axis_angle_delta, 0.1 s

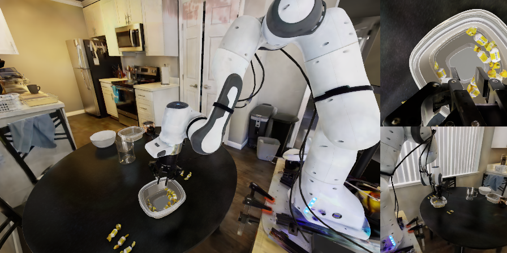R 511 248 103, 18 12 -98, -82 -52 -21, 28. Camera 139 592 578, 51 -76 -41, -83 -56 0

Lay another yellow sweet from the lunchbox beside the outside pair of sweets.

position: 2.0 3.9 -3.1; rotation: 0.12 -0.21 0.97 4.8; gripper: 2.8
